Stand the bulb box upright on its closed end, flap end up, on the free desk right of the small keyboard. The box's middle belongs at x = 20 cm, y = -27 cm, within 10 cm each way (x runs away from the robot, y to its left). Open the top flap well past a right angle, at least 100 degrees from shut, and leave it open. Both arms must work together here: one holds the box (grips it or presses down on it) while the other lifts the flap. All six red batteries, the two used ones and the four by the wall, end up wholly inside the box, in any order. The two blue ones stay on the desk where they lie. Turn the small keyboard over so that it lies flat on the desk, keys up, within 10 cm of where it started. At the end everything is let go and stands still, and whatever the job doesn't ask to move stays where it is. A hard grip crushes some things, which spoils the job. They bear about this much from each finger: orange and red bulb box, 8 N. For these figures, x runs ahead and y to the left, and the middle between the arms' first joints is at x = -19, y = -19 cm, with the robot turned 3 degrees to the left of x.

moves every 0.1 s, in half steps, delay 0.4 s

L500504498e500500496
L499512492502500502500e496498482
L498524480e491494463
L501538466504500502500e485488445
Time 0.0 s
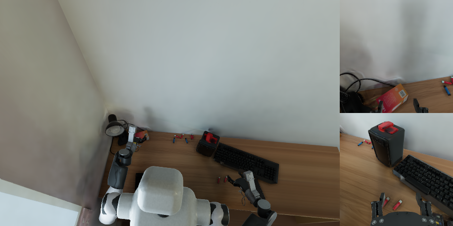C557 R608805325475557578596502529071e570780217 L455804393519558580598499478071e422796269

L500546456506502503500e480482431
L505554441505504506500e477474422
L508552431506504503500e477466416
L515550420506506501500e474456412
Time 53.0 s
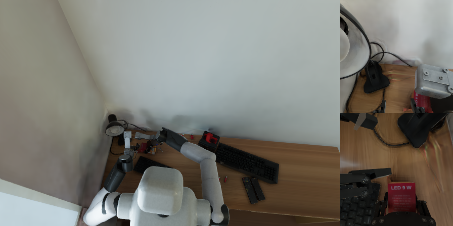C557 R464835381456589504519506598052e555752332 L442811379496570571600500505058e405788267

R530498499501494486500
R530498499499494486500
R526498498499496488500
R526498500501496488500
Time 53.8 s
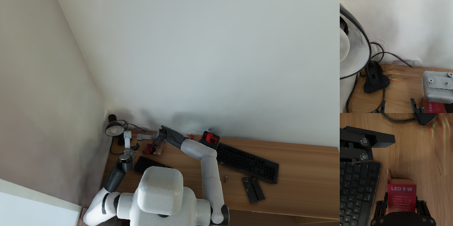C557 R475835379472596499514505599052e555745334 L442811379496570571600500505058e405788267

R526498498499496488500e498494502
R528498496499494488500
R528498498499496488500
R530496495499494486500
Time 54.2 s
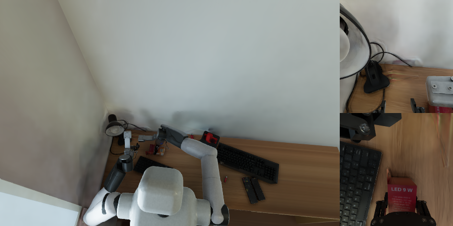C557 R481835378480598497511505599052e554743335 L442811379496570571600500505058e405788267

R526496498501494488500
R524498500501494488500
R526498498499494488500
R530498497501496486500
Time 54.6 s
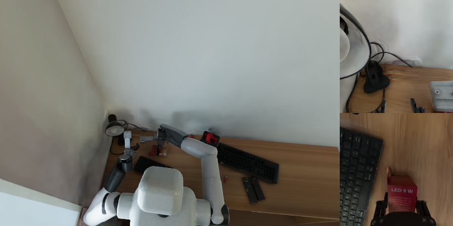C557 R487836377489599495508506599052e554741335 L442811379496570571600500505058e405788267

R532498497501496486500
R526498496501494488500
R526498498501494488500
R528498498499494488500
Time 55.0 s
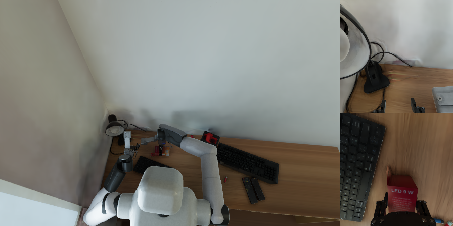C557 R493835376498600495506505600052e553738336 L442811379496570571600500505058e405788267

R530498497501494486500
R530498497501494486500
R526498496501496488500
R519478488501498494500
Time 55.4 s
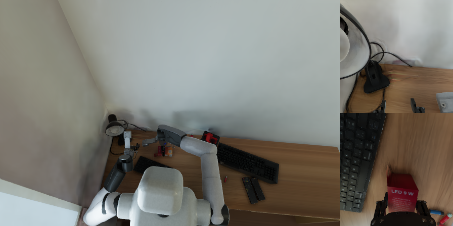C557 R498835375506600494502506600052e553736336 L442811379496570571600500505058e405788267

R514458479
R514436475
R515424469
R509450483
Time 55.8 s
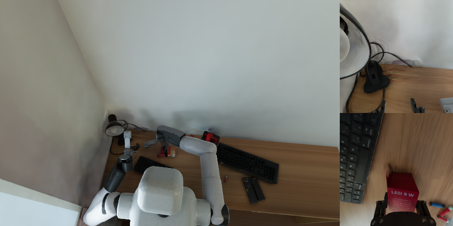C557 R504835373514599495500505600052e554732336 L442811379496570571600500505058e405788267

R500480500
R498496502
R498496500
R498496500
